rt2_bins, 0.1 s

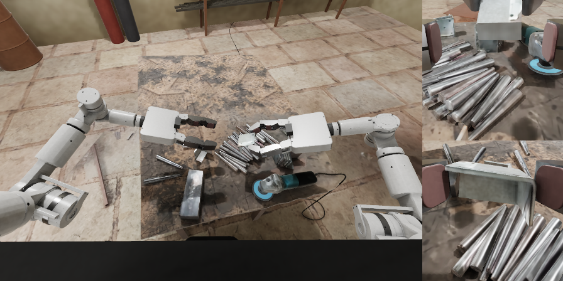R 520 -162 192, 14 91 -38, 99 -16 -3, 55. L 538 -9 203, -3 -97 -25, -100 3 0, 102. Base. Camera 65 2 812, 59 0 -81, -1 -100 0

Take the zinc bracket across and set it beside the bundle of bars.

0 129 138 127 139 124 135 179 126 123 129 124 127 126 0 128 128 128
